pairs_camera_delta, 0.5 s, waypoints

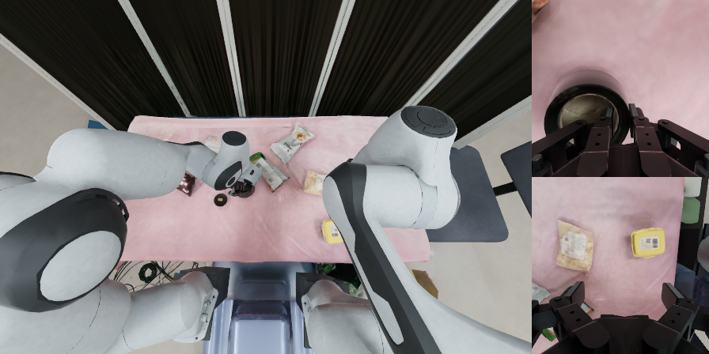R 229 51 570, 2 40 92, -4 92 -40, 85. L -112 60 841, -7 53 85, -43 75 -50, 15. Camera 851, -1 -38 -93

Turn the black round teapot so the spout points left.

L: position x=+0 y=-1 z=+0 rotation rx=+0.0 ry=-0.2 rz=-0.5 grip=+27
